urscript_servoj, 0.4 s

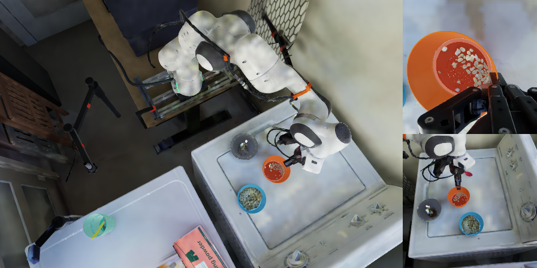R joints 12 25 8 -96 -19 114 28, 622 158 50, -3 -25 -97, 1 97 -25, 4. Camera 636 -267 1158, -26 14 -95, 48 88 0
servoj([0.2125, 0.4426, 0.1355, -1.6754, -0.3268, 1.9962, 0.4939])
rq_move(245)

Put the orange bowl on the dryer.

servoj([0.2055, 0.4009, 0.1407, -1.6828, -0.3124, 1.9893, 0.4825])
rq_move(254)
